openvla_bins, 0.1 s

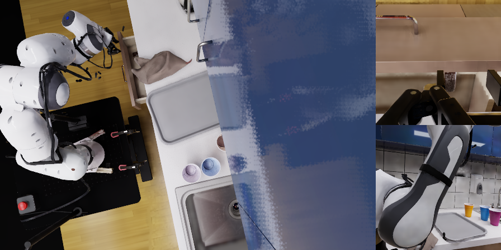R -383 -428 1206, 26 -1 96, -23 -97 5, 50. Camera 1362, 0 -6 -100

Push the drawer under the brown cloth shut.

118 130 133 130 133 127 145
